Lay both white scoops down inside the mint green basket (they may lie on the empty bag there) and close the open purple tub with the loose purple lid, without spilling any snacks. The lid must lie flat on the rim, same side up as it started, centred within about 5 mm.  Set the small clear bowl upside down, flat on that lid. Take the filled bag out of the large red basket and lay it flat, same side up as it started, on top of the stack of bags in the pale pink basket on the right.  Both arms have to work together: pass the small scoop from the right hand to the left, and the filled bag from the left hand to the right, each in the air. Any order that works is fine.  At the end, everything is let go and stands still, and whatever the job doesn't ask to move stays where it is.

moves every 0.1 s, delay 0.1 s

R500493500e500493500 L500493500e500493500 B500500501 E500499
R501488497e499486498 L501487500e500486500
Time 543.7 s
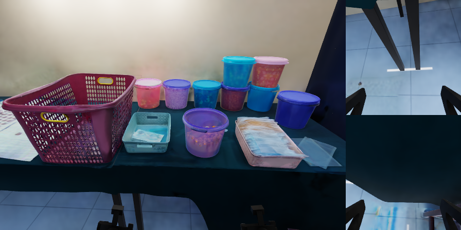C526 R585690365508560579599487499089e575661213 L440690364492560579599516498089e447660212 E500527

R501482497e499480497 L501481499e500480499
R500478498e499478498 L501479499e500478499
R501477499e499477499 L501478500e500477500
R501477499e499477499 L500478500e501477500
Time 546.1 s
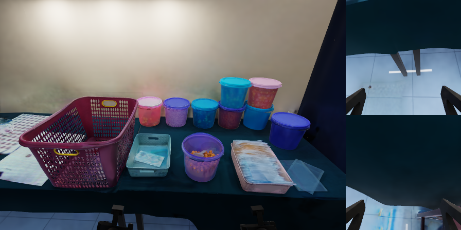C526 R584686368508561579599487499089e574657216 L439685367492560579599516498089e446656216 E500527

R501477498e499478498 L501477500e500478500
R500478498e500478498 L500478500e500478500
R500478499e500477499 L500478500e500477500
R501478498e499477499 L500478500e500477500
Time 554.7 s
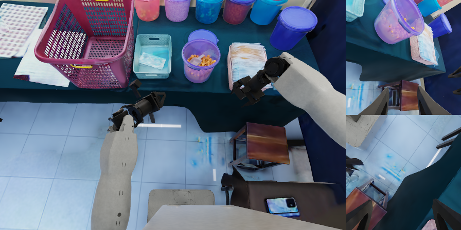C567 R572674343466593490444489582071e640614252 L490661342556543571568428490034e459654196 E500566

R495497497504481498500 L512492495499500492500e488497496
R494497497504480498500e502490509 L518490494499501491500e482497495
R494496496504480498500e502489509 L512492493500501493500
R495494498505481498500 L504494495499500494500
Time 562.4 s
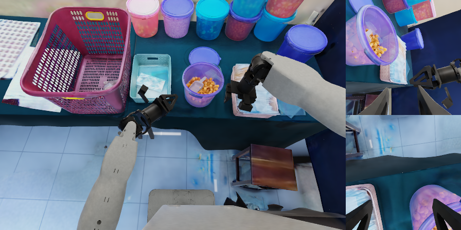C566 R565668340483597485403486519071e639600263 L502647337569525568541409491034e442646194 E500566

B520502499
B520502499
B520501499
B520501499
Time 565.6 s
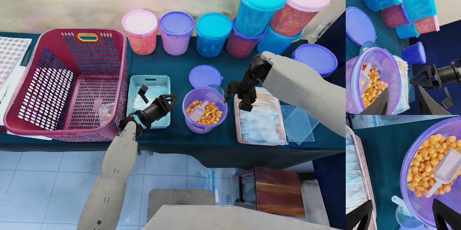C565 R562669340483597485403486520071e636601262 L499648337569525567541409491034e439647194 E500566

B520502499
B520502499
B520502500
B520502500
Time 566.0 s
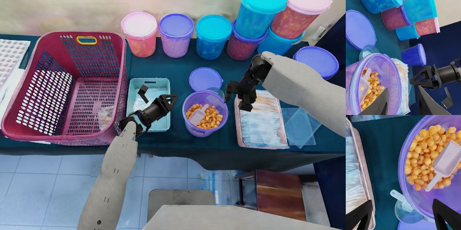C565 R570666342483597484403486519071e645598265 L508645339569525568541409491034e448644196 E500566

B520502499
B520501499
B520502499
B520502500
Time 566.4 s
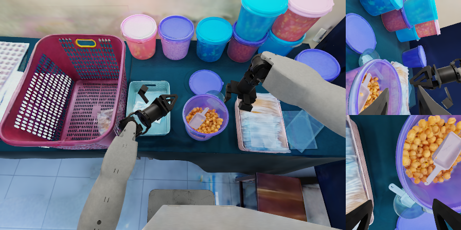C566 R566673340483597484403486519071e641606263 L504653336569525568541409491034e444652194 E500566

B520502500
B520502499
B520502499
B519502499
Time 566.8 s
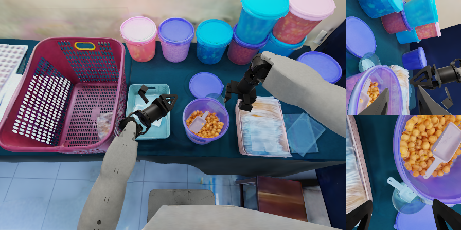C566 R562668344483597484403486519071e637601267 L499648340569525568541409492034e440646197 E500566

B519502499
B520501499
B520501500
B520502500
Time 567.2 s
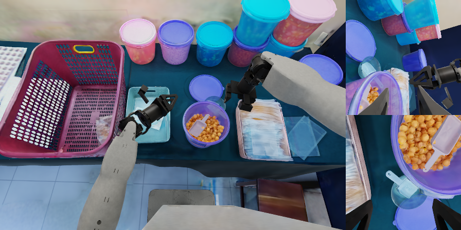C566 R566668340483597485403486519071e640600262 L503647336569525568541409491034e443646194 E500566

B520502499
B520502499
B520502499
B520502499
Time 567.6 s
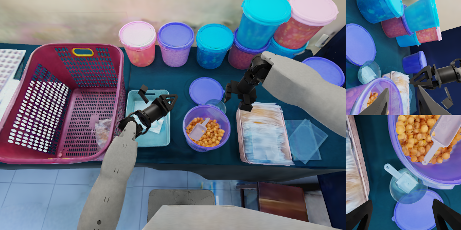C566 R566668340483597485403486519071e640600262 L503648337569525568541409491034e443646194 E500566

B520502500
B520502500
B520501499
B520501499
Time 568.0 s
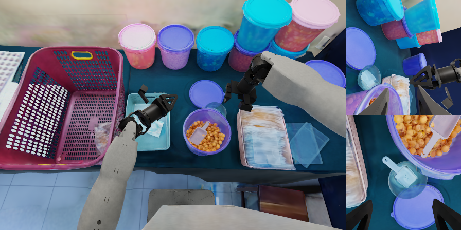C565 R564664346483597484403486519071e639597269 L502644342569525568541409491034e442643200 E500566

B520501499
B520502500
B520502500
B520502499
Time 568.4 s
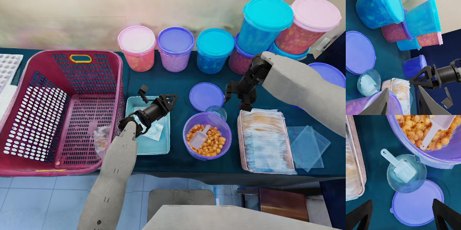C565 R565669337483597484403486519071e640602260 L502649333569525568541409492034e443648190 E500566

B520502499
B520502499
B515501500
B510501500
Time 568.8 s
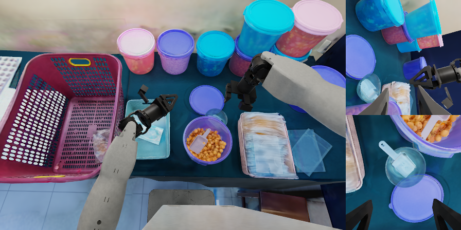C565 R562666342483597484403486519071e637599264 L500646338569525568541409491034e440644195 E500566

B505501500
hold
hold
hold
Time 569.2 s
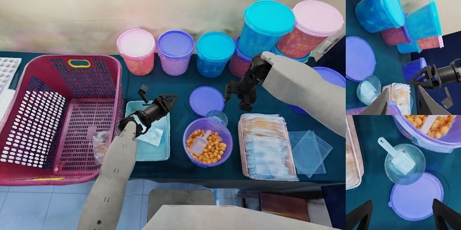C566 R566665343483597485403486519071e641598265 L504645339569525568541409491034e444644197 E500566

R499507499502493501500
R497515499504486502500
R496520497504483502500
R495523495504483502500e502489507
R494523494504483502500e509467520
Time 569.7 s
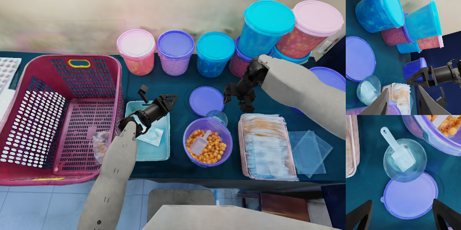C566 R566671343483598488401483500071e641598266 L504645339569525568541409491034e444644197 E500566

R499519499505482501500e510454529
R503511513509480502500e507448534
R504515513510478502500e503454532
R503525506508475502500e498467526
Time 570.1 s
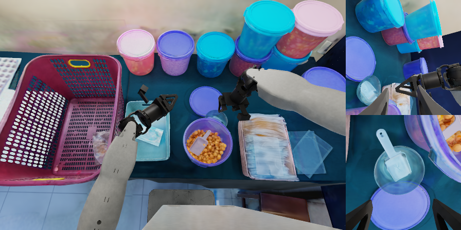C566 R563679341482598489403481483071e642591271 L504645339569525568541409491034e444644197 E500566

R503526504507477502500e495480518
R503522503505481501500e494491511
R500515503504487501500
R499510503502492501500
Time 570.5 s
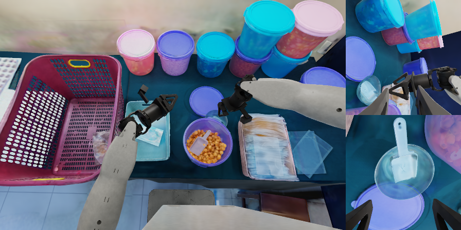C566 R564689341483598492412481457071e641585276 L504645339569525568541409491034e444644197 E500566

R499508501502495501500
R500506502502496500500
R499506501501497501500
R499506501501496501500
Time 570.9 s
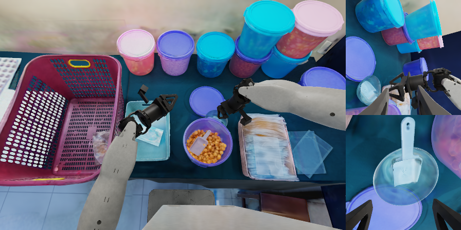C566 R564693341482598493415481450071e640585277 L504645339569525568541409491034e444644197 E500566

R499505502502496500500
R499504501501497500500e498506497
R498501501e498506496
hold
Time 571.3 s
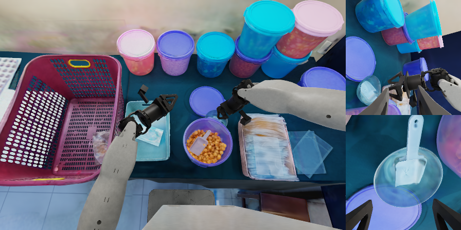C566 R564694343482598494418482446071e639586278 L504645339569525568541409491034e444644197 E500566

R501503495
R500501497
hold
R499498501
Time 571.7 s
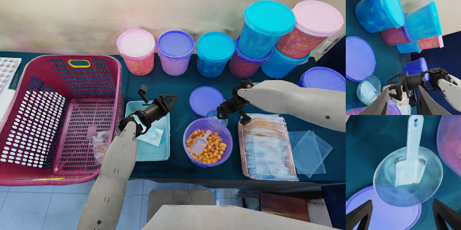C566 R564695342482598494418481446071e639587277 L504645339569525568541409491034e444644197 E500566

R500498501
R500498501
R500498501
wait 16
R499511496499498499500
R498523491498496498500
R494527488497496498500
R492525487497497499500
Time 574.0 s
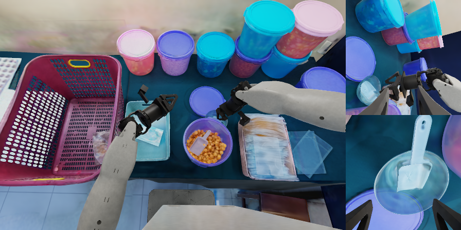C566 R564700341484598492419482444071e636589278 L504645339569525568541409491034e444644197 E500566

R494513493e492512497
R495510495499500499500e494512495
R497511493
R499515489497500499500
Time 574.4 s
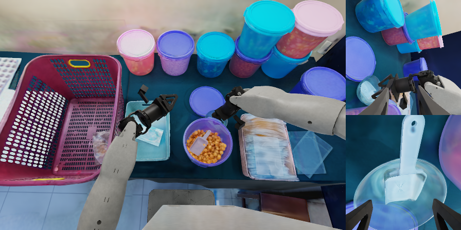C566 R561706339485598490420482443071e633594278 L504645339569525568541409491034e444644197 E500566

R498508493
R498505497
R498505499
R499507498
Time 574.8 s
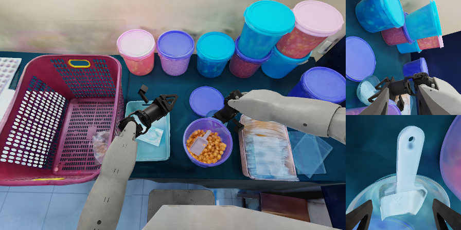C566 R561710336486598488420481443071e631596278 L504645339569525568541409491034e444644197 E500566

R498506498
R498507496
R499507496e497507495
R499503498e498506495
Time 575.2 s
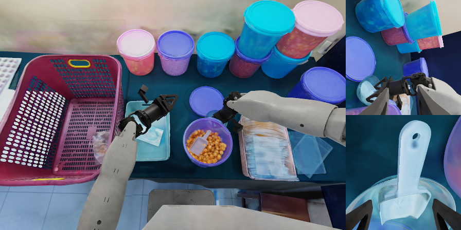C566 R561713337486598488420482443071e630597278 L504645339569525568541409491034e444644197 E500566

R499502496
R501501495
R501499498
R501499498
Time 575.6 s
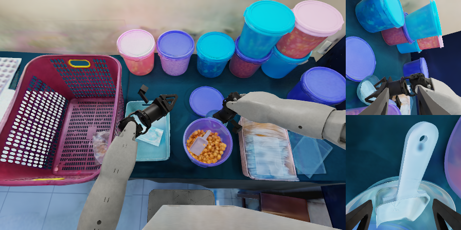C566 R560713336485598488420481443071e629598277 L504645339569525568541409491034e444644197 E500566

hold
hold
hold
hold
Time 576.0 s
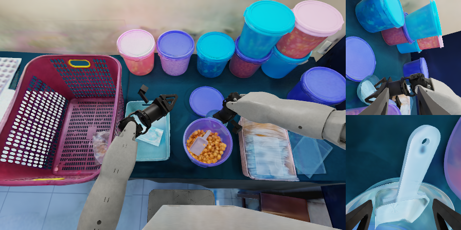C566 R560714336486598488420481443071e629598277 L504645339569525568541409491034e444644197 E500566

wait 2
R500499500500500499495 L500499500500499500495
R500499500500500499495 L500498500500500500495
R500499500500500500492 L500498500500500500494
R500498501500500500492
R499497502500500500492
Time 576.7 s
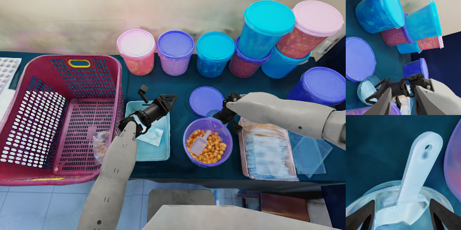C566 R560714335486598487420481443063e629599277 L503645340569525568542409491027e444644197 E500566

R500498501500500500492
R500498501500500500495
R500498501500500500495
R503484505500500500506
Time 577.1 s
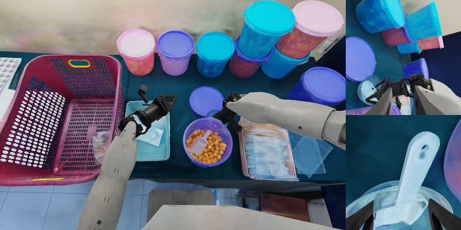C566 R560714336486598487420481443061e630598277 L503645340569525568542409491026e444644197 E500566

R506471509
R505472508
R508466517504501501500 L500498500e488497502
R507463513505502503500 L500498500499499500500e487496503
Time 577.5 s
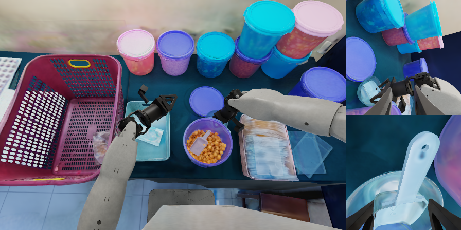C566 R561707337486598487420481443061e633594278 L504645339569525568541409492026e444644197 E500566

R506461507505502505500 L498498500
R507461504504505505500 L498496502499499500500
R506461502502508506500 L501496501
R503460500501508508500 L502497500498500500500e491497504
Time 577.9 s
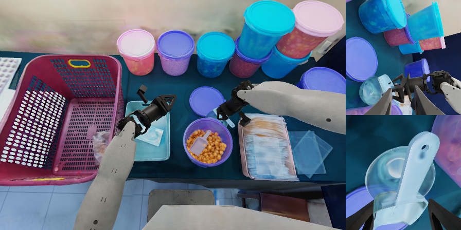C566 R562692340479598493419479446061e640588275 L503645340568527568543410493026e441643197 E500566

R503474499501505505500 L501498499e490497503
R501475500501506505500 L500498499498500500500
R496469502501509507500 L497498501
R491460503501510509500e515481493 L501498500497499500500
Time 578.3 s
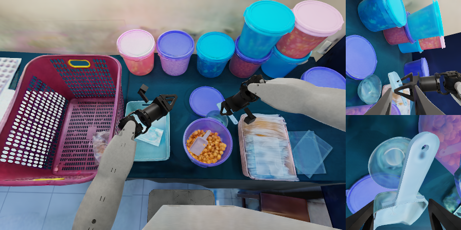C566 R562680341470595497416472454061e647584271 L503645340568528568542409495026e440643198 E500566

R498474502501506505500e511482497 L501497500
R492478508501505504500 L501497499e491497503
R479475516502507506500 L501497499e489496503
R470475514501507508500 L500498499498500500500
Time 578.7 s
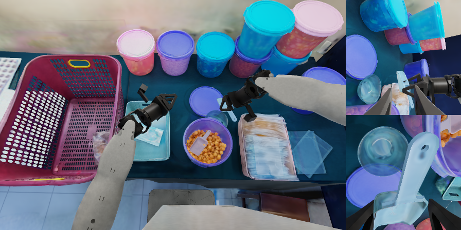C566 R559671342462593501414465463061e650580269 L504645339568529568542409497026e440643198 E500566

R477483508501504505500 L498498501
R478488509501504504500 L502497500
R473488512501505504500e489498514 L502497499498500500500
R466486515501506505500e485499517 L501498500
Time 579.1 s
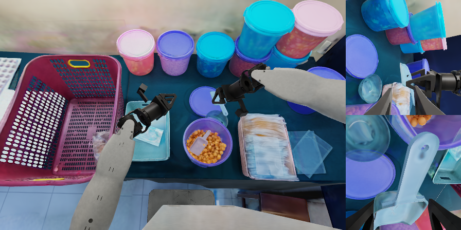C566 R549665346456590505414459469061e647581272 L503645340567530568543410498026e438643199 E500566

R473486513501503504500 L500497500e494497503
R474486513501503505500 L500498500498500500500e493497503
R473488514500505505500
R469488516501506505500 L498497501498499501500
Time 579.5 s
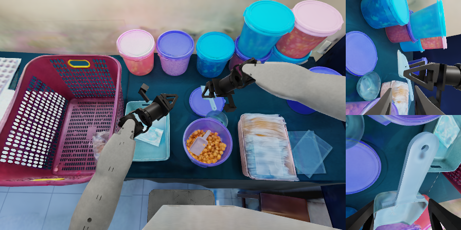C566 R538661351451587509415454474061e642582277 L504644339568531567542409500026e437643199 E500566

R474490511501504504500 L500497500
R473490508500503504500 L500497500498499499500
R472489512500505504500 L500498500
R470488515501506504500 L500498500498500500500
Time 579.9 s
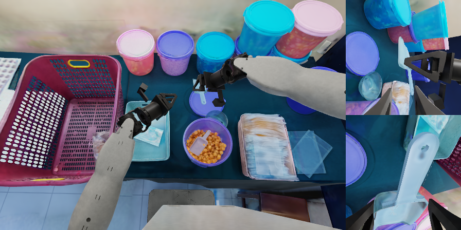C566 R528657357447584513416450479061e637583281 L503644339567533567543410502026e437643200 E500566

R475489511501504504500 L501498500e495498503
R478491507500503504500 L501496500498500500500
R481493507500503503500 L500497500
R485494508500503502500 L499498500
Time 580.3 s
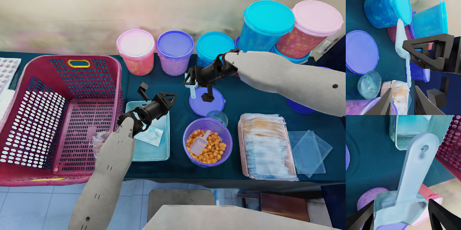C566 R518653361443581517418446483061e632585285 L504643340567534566542410504026e437643200 E500566

R487494506500502502500
R488494505500502502500
R491495504 L499499500498499500500
R493496503500502501500
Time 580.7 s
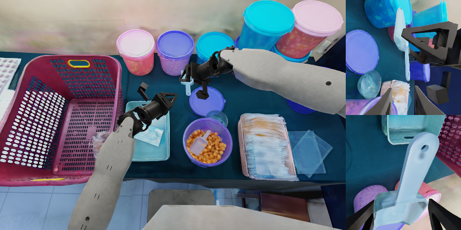C566 R514652364442579519418444486061e629586287 L503644339567535566543410505026e437643201 E500566

R493496503 L500497500e496498501
R493496504501501502500 L500497500e496497501
R493496504501501502500 L499498500
R496497502
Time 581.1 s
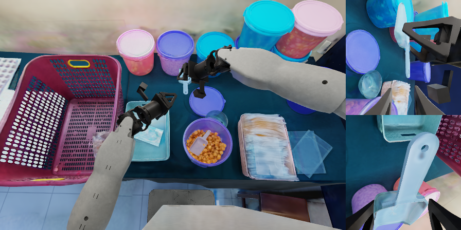C566 R511651365442579520419443487061e627587288 L503644340566535566543410506026e436642201 E500566

R498497501
R499498501
R499497501
R500498500
R500497500
R500498501
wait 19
L505500511498504495500
L509502522496509491500
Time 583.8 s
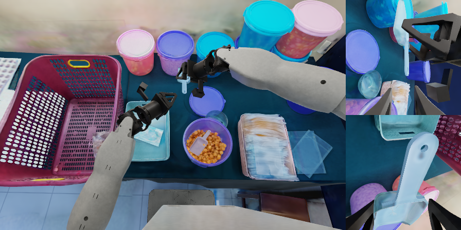C566 R510650366441578521419443487061e626587288 L504643340567535565541409506026e436642202 E500566

L511503529497508491500
L510500526499505493500
L509499515500503496500e489495523
L512501508499502498500e487495517
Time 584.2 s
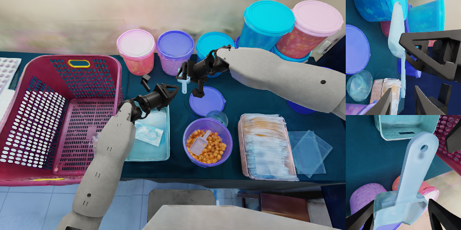C566 R510650366441578521419443487061e626587288 L507644349576529558532405505026e436643213 E500566

L506504508
L501503512
L504500507
L506499505e495496508
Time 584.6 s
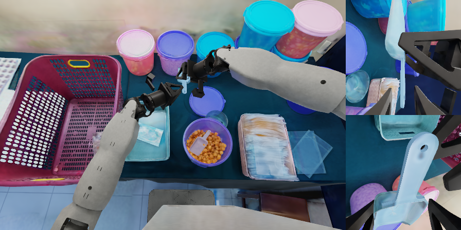C566 R510650366441578521419443487061e626587288 L510646351577529556531405506026e434642218 E500566

L507500505e494496508
L506501505
L501500507
L505500506
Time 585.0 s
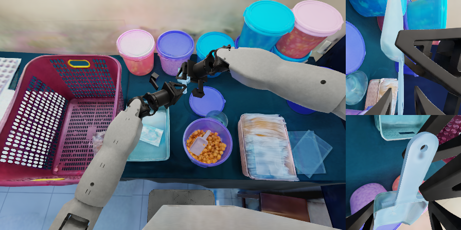C566 R510650366441578521419443487061e626587288 L513647352577529556531405506026e434642220 E500566

L504500505
L503499503
L502498501e497497503
L502498501e497497502
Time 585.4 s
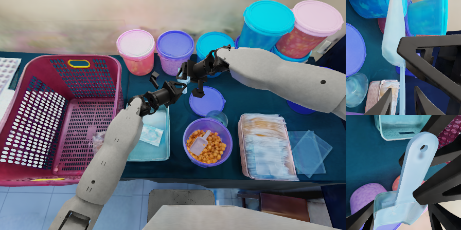C566 R510650366441578521419443487061e626587288 L514647353577530556532405506026e434642221 E500566

hold
L498499501
hold
hold
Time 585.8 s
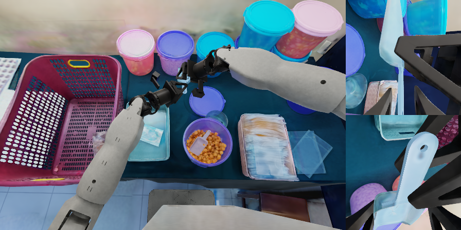C566 R510650366441578521419443487061e626587288 L515647354577529557531405506026e434642222 E500566

hold
hold
hold
L500498500
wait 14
L500498500500500500495
L500498500500500500495
L500499500500500500490
L500498500500500500490
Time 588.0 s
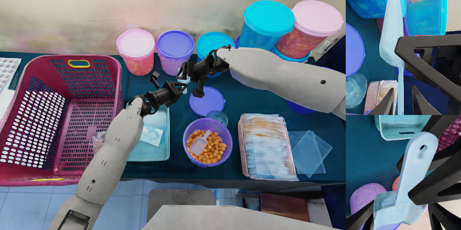C566 R510650366441578521419443487061e626587288 L514647354577529557531405506020e433642222 E500566

L500498500500500500491
L500498500500500500493
L500498500500500500494
L500499500500500500495
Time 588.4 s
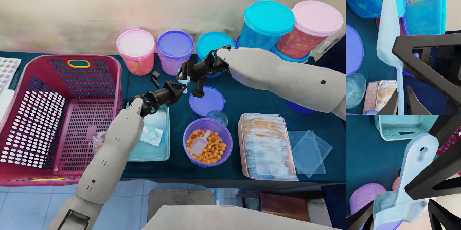C566 R510651366441578521419442487060e626587288 L515647354578528556531405506008e433642222 E500566

R501498500 L499501500500500500495
R501498500 L499500500500500500495
L499500500500500500495
L499499500500500500505
L499500500
L499499501
